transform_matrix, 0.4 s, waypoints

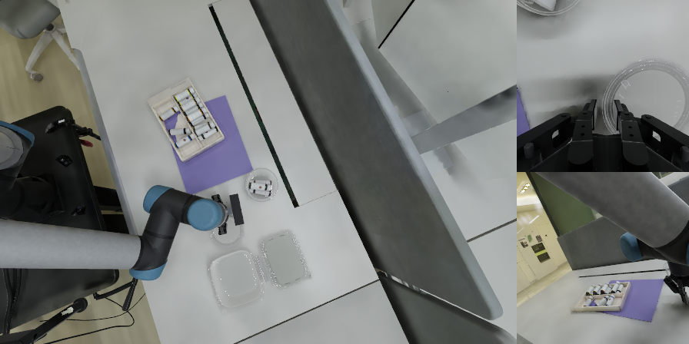R 558 -287 23, 0 0 -100, -18 -98 0, 22. Camera 677 -336 887, 6 16 -99, 92 -39 0
matrix: 0.984 -0.176 0.002 0.558 -0.176 -0.984 0.002 -0.287 0.002 -0.002 -1.000 0.023; gripper: 0.022

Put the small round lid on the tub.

matrix: 0.985 -0.175 0.002 0.559 -0.175 -0.985 0.002 -0.286 0.002 -0.002 -1.000 0.023; gripper: 0.000
